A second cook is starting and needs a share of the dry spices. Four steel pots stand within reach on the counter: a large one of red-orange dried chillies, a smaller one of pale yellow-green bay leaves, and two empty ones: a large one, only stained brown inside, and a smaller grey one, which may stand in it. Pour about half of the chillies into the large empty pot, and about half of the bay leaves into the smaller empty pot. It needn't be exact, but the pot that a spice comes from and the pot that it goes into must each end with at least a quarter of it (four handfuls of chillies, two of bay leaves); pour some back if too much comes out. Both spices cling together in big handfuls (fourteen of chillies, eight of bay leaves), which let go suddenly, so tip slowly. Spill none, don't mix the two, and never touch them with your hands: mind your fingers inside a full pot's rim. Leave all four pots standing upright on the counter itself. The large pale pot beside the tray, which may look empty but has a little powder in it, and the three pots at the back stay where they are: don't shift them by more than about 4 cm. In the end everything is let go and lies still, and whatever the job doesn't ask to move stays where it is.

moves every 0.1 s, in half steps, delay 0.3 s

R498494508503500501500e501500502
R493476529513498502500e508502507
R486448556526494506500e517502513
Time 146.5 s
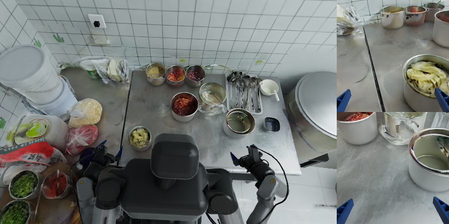C563 R600776332473558577595501532101e579747228 L419778343531529590594502467102e426741222

R483422576537494509500e525504520
R484400589545494511500e529504527
R488382596551498513500e535504533
R500368597552502519500e540502537
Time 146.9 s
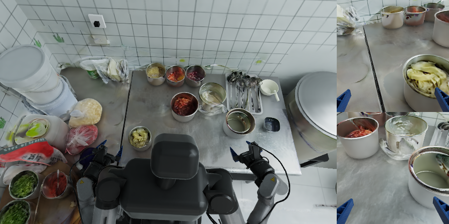C563 R598766342470543585594499534101e581747231 L419778343531529590594502467102e426741222

R512364590552506523500e542500543
R531368584547514526500e542498545
R548382576540518530500e540494546
R561400571533522530500e541492548
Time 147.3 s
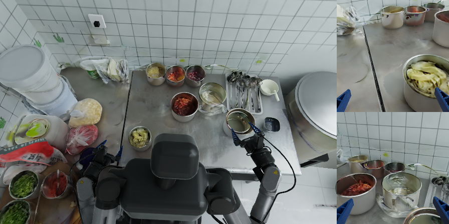C563 R598739361468504595595498532101e588747238 L419778343531529590594502467102e426741222

R572428567522524531500e538490547
R576452561513526532500e536488547
R575476556505526529500e531486542
R566496552497522527500e529486539
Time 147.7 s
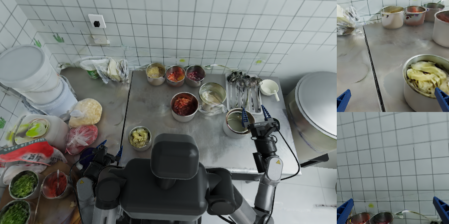C563 R613716377490474596598517514101e597745248 L419778343531529590594502467102e426741222

R558510545492518523500e524486535
R545516534492516518500e518488529
R533518525493512513500e512492521
R516512516495506507500e507496512
